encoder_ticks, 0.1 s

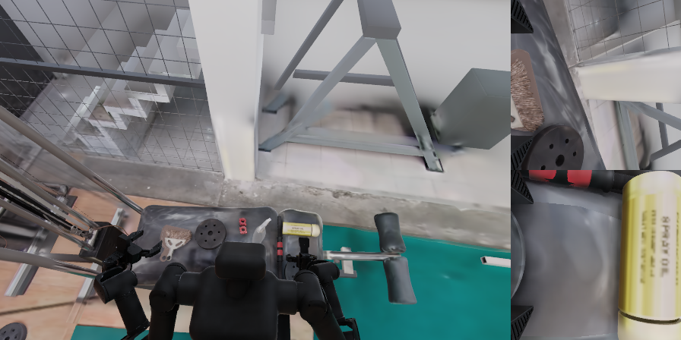R joints 36 -28 -11 -135 -57 66 -30, 265 -299 -26, 40 1 -92, 4 -100 1, 108. L joints 35 10 62 -135 6 39 -75, 266 454 189, 75 -30 -59, -38 -92 -1, 108. Camera -102 -47 1400, 55 2 -84, 6 -100 2
2456,1733,1922,512,1401,2801,1704,108,2447,2167,2757,516,2119,2489,1197,108

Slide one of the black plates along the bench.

2457,1735,1922,514,1401,2804,1704,108,2447,2167,2757,516,2119,2489,1197,108
